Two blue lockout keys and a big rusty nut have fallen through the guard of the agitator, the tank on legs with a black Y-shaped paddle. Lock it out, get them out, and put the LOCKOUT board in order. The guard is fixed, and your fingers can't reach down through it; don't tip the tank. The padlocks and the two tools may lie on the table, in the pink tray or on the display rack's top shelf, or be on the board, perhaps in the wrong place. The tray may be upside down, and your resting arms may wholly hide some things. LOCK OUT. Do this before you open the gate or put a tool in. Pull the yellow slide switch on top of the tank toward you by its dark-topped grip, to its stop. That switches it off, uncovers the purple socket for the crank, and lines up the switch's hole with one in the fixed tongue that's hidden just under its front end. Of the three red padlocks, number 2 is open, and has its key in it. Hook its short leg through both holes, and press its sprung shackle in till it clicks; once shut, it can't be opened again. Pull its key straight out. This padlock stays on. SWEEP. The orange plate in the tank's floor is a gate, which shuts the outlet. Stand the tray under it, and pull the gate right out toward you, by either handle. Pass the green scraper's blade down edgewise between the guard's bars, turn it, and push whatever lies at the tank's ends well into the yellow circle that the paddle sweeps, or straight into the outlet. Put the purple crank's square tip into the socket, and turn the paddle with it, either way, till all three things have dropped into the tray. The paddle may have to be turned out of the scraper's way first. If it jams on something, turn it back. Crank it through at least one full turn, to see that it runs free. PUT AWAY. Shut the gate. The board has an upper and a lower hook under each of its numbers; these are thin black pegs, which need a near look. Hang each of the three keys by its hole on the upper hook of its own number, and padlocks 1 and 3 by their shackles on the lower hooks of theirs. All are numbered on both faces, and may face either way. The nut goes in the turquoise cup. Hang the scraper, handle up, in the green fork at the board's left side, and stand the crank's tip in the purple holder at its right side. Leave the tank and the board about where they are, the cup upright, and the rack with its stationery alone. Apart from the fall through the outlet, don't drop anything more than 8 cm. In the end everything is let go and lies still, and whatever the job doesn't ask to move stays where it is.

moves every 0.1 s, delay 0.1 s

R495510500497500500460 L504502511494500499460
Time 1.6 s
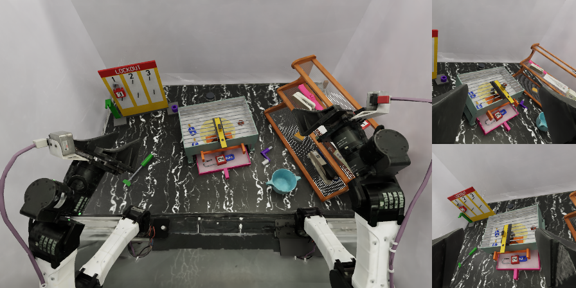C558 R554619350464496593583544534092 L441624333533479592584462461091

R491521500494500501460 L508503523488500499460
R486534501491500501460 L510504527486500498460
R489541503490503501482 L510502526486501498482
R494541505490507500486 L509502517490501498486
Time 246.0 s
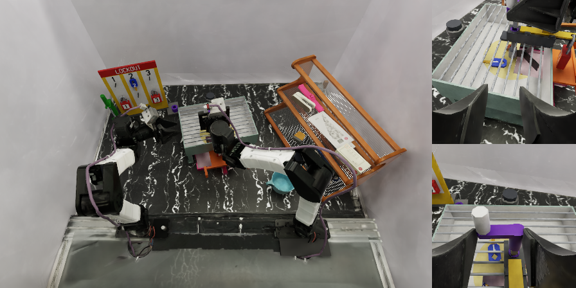C558 R489683401478504597597494522057 L457694390589501546546496411040

R499506502498500498490
R500510502498501497490
R499513502498501497490
R500514501497500497490
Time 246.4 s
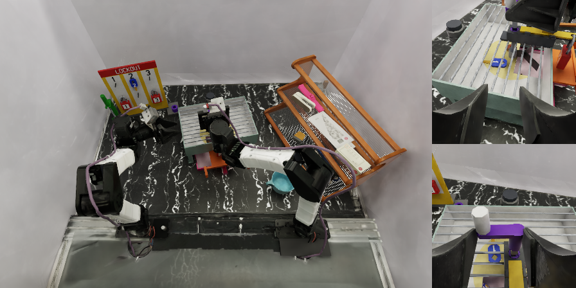C558 R488684401478505597597493522057 L457694390589501546546497411040

R500511501498500497490
R500508500
R500506500
R500506500
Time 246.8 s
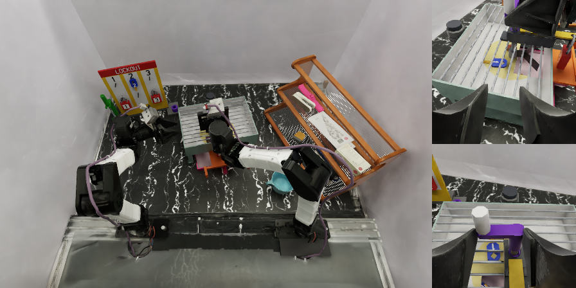C558 R488686402479506597597491522057 L457694390589501546546497411040

R500506500
R500505500
R500505500
R500505500
R500504500
R500504500
R500504500
R500504500
R500504500
R500504500
R500504500
R500504500
R500504500
R500504500
R500504500
R501506499501500500490
R501508498503500501490
R501511498503500502490
R502510497505500503490
R502507496505500503490
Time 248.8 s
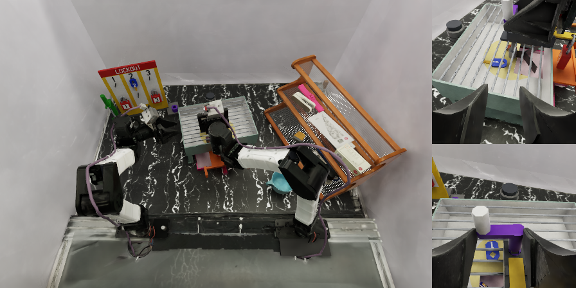C558 R488688402479505598597491521057 L457694390589501546546497411040

R502509496504500503490
R502508496503500502490
R502507497
R501506497
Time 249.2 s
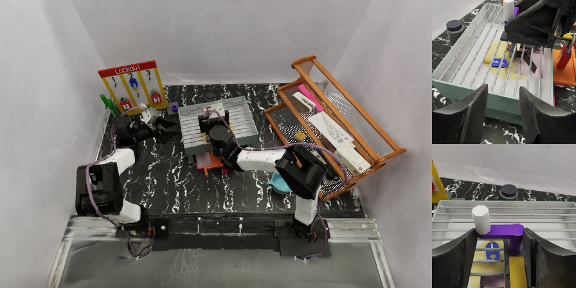C558 R489689402480501598598493520057 L457694390589501546546497411040

R501506497
R501506497
R501506497
R501506497
R501506497
R501505497501498500518
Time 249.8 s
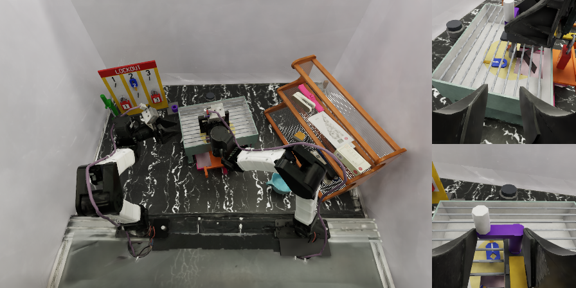C558 R489689402480501598598493520057 L457694390589501546546497411040

R501506497500498500518
R501506497500498500517
R502503497
R503503498
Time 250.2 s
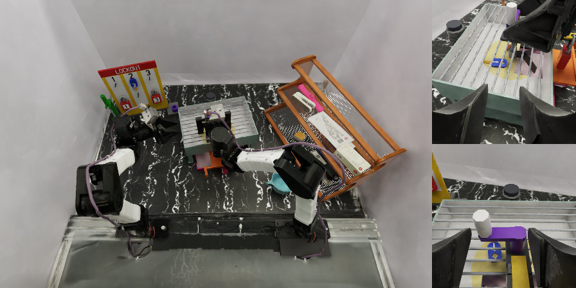C558 R488689401478500598597494522073 L457694390589501546546497411040

R503504498
R503505499
R503502499495501497500
R503499499491501497500
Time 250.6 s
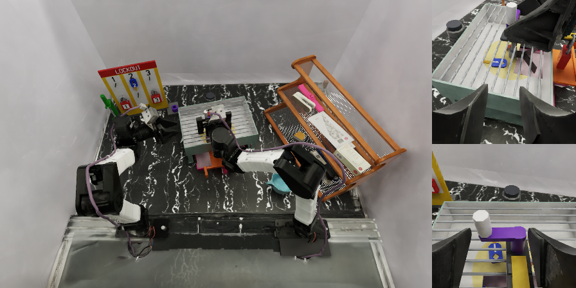C558 R488689401478499598597495522073 L457694390589501546546497411040

R503495499488502496500
R502491500485502498500
R502485500485502499500
R502479500486502501500
